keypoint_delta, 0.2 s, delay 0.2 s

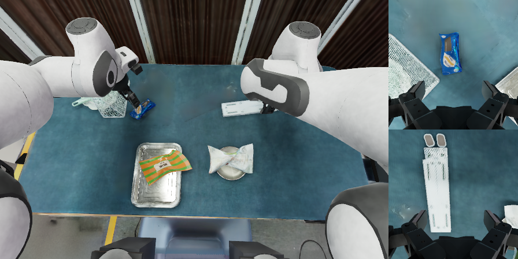R 243 685 381, -1 100 0, 9 0 -100, 85. L -248 681 391, 2 100 0, 71 -2 -70, 85. Camera 831, 0 93 36, 100 0 0

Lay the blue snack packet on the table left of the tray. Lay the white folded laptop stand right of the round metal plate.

R497527533499502498508500499 L501535514502502505490500492
